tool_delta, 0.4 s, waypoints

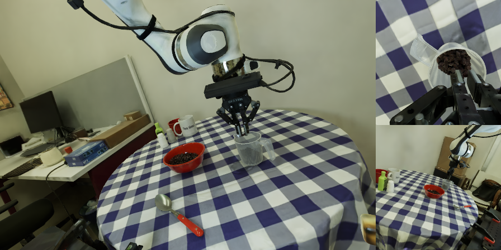R 104 234 532, -1 100 0, -94 -1 33, 13. Camera 343, -9 29 95, 95 30 0

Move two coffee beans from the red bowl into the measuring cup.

R496495548501499500487
